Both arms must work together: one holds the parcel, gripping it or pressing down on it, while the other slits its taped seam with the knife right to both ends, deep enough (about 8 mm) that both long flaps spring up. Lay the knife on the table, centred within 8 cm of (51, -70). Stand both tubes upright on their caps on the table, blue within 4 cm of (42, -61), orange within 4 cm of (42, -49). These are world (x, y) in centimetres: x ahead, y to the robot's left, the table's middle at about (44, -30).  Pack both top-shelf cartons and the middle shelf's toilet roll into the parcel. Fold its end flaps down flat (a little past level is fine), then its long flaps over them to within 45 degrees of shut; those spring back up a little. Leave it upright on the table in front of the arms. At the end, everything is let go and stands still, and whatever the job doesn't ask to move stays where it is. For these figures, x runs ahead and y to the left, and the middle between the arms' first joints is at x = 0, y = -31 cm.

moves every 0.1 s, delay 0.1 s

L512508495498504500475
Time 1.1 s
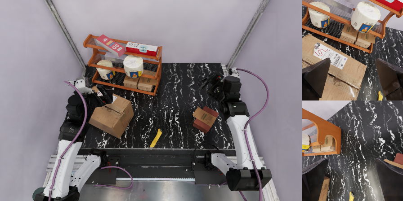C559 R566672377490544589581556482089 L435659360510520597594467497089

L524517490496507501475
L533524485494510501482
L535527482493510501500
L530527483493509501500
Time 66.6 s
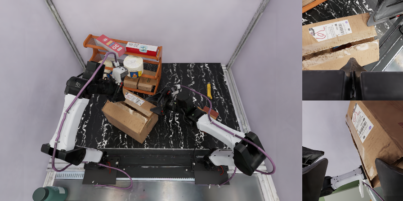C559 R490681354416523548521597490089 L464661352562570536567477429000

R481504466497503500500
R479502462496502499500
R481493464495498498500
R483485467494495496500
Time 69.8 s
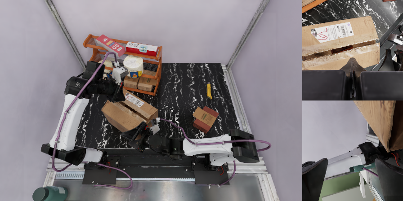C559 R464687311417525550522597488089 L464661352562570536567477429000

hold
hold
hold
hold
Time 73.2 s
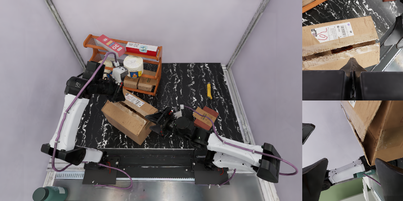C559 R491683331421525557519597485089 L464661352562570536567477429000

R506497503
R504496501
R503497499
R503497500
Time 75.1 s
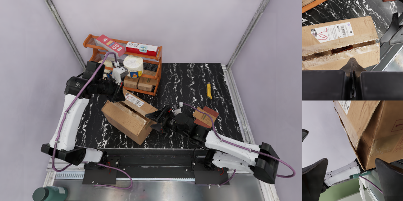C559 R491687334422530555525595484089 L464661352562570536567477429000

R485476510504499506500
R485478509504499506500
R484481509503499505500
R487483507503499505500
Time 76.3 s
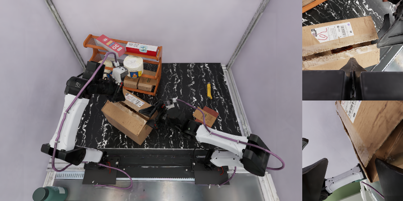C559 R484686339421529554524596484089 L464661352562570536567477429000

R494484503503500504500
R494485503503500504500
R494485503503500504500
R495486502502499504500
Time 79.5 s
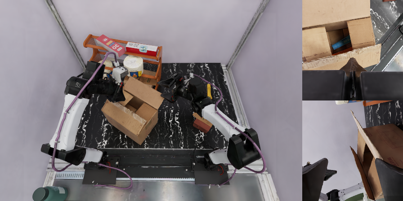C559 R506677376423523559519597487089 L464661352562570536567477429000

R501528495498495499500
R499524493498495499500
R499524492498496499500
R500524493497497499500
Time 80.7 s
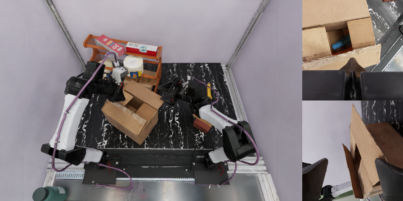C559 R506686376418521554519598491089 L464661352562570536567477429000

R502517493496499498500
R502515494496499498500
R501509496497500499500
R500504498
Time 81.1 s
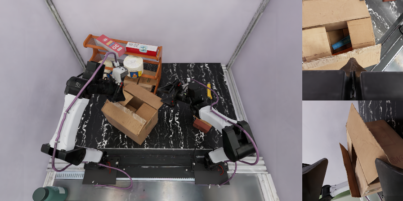C559 R506690375418524553521597488089 L464661352562570536567477429000

R500503499
R500502499
hold
hold
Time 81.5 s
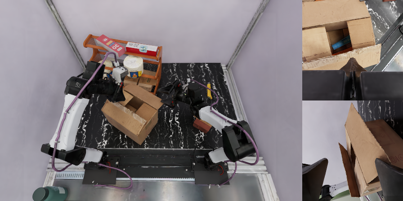C559 R506690375418524552521597488089 L464661352562570536567477429000

R497482496499502500500
R494463492499503500500
R487459481500504500500
R478455472503503502500
R475466467502502502500
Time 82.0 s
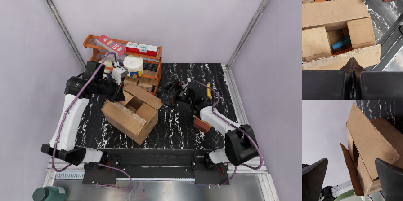C559 R505685371419526553522597486089 L464661352562570536567477429000

R475481468499503501500
R477491470498505501500
R476495468498505501500
R477500466498505501500
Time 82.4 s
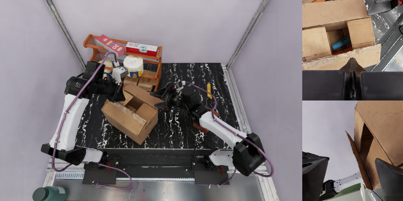C559 R495679359418524551522597488089 L464661352562570536567477429000

R478504468499505501500
R486503481499506501500
R487502483500506502500
R485496483501507503500
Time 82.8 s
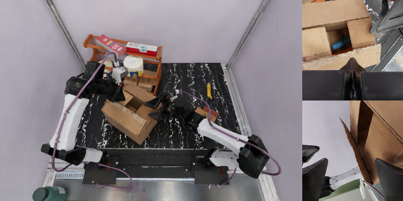C559 R488683348418527550524596486089 L464661352562570536567477429000

R480491475502505504500
R478484472502503504500
R481468477502501505500
R482455480502498505500
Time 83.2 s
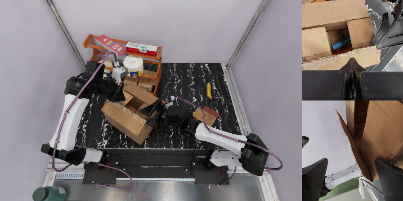C559 R482685338418529549526596486089 L464661352562570536567477429000

R480445478502497505500
R478443473502497505500
R476458467500499504500
R475472465
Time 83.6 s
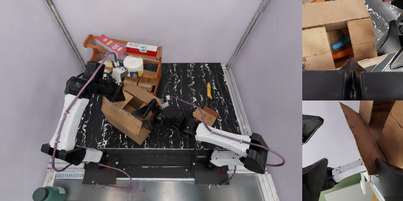C559 R475672330414525545523597490089 L464661352562570536567477429000

R481484477499503501500
R481493479499505501500
R480497479499507501500
R482495481499506502500
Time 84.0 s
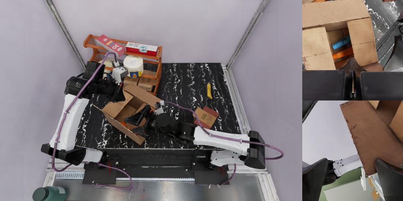C559 R469671320414526544524596490089 L464661352562570536567477429000

R481500480499507503500
R483504484500509505500
R485501488500509506500
R488507490500509506500
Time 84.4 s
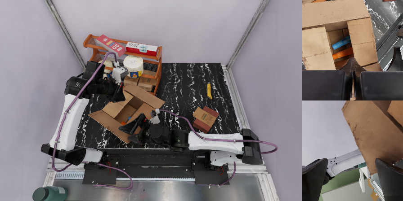C559 R464675312415529545526596489089 L464661352562570536567477429000

R492512497500510505500
R494515498500510505500
R495510498500508504500
R496506500500507505500
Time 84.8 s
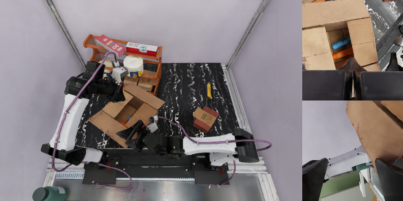C559 R461682309418528550526596488089 L464661352562570536567477429000

R497502501500506505500
R498503501500506505500
R498505499500505504500
R498505499500505504500
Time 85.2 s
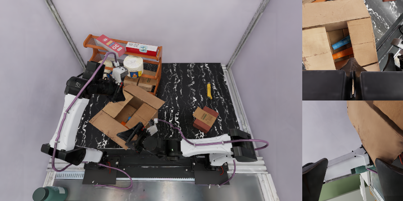C559 R461685309419527553524596487089 L464661352562570536567477429000

R498504499499504504500
R498504499499504504500
R498503499499504503500
R498501499500503503500
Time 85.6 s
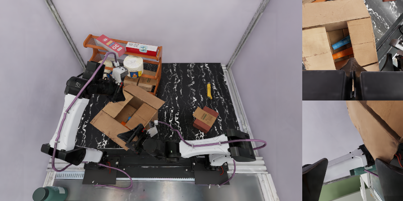C559 R461687309420527554523596487089 L464661352562570536567477429000

R498498499500503503500
R499497499500503503500
R499497499500503502500
R499498499500502502500
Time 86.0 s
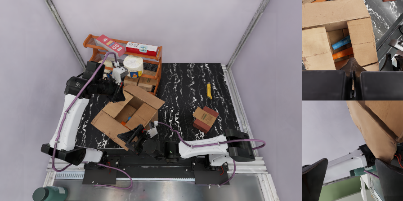C559 R461688309421526555522597486089 L464661352562570536567477429000

R499498500
R499498501
hold
hold
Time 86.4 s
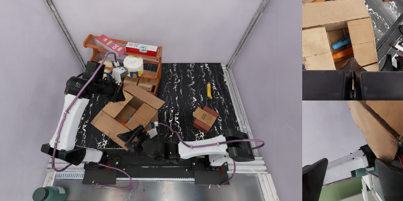C559 R460687309421525556520597486089 L464661352562570536567477429000

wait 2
R508488496
R517476492501499498500
R519474492
R528470501506497494460
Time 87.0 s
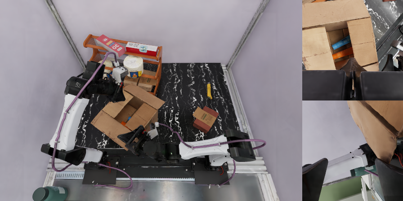C559 R462686307421526556522597486089 L464661352562570536567477429000

R533473511510495490460
R538480519514492484466
R542483523517490481493
R531489517514491484500
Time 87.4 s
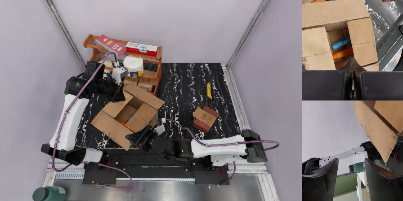C559 R471679309421526555527596494046 L464661352562570536567477429000

R531492513514489482500
R532493512515488481500
R529493511512490484500
R533487514513490485500 L501515501494502499500
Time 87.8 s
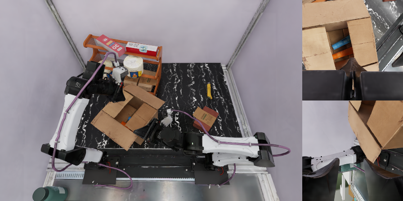C559 R481677316422531554542591508044 L464661352562570536567477429000

R534486512514489485500 L502530501489504499500
R532489511513490485500 L503536501486506499500
R536488514514490485500 L505543503484507499500
R539487513514489484500 L506544504483509498500
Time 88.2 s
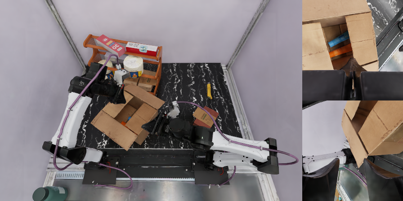C559 R490675321423534554551583520044 L464668352563573528566470431000

R536488512513490485500 L506540501484508497500
R538486513514490485500 L505540501484509496500
R539487511514489484500 L505540500484509496500
R538488511513490484500 L506539499485509496500
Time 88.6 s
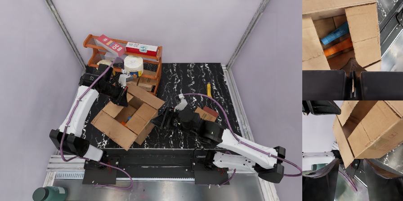C559 R500672328426538555561573532044 L465680353564576512562459433000

R541486513514491485500 L507539497485508496500
R541486511514490484500 L508537495487507496500
R541487510514490485500 L508534496488506495500
R542485512514491485500 L511530495492505496500
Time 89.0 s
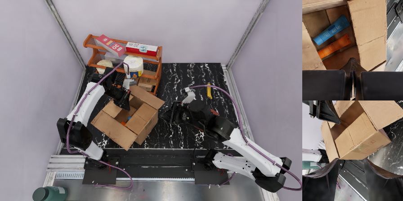C559 R512670335430542558569560541044 L466692352565576497557449436000

R541485510514491485500 L513527493495504496500
R541484511514492485500 L515525490497503496500
R529487504510492489500 L514516492498502496500
R528487504510492489500 L516513491499502496500
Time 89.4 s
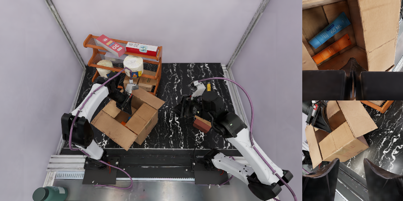C559 R525667343436544563576544547044 L468701351565576491556445438000

R530488505510492488500 L517512491500501496500
R536484510512493487500 L518516488499500496500
R528485507510494490500 L515511489499500496500
R525487506510492490500 L511504494499500496500
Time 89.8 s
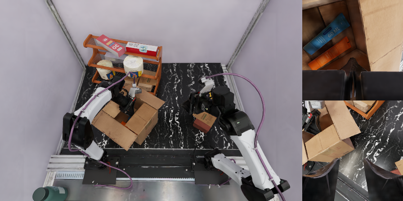C559 R536663348441544568581531550044 L471707349565575490555445437000

R526488507510492489500 L507498497500500496500
R532485511511493489500 L506497496499500497500
R526484508510494491500 L505497494498500497500
R518485504509492492500 L504497493498500497500
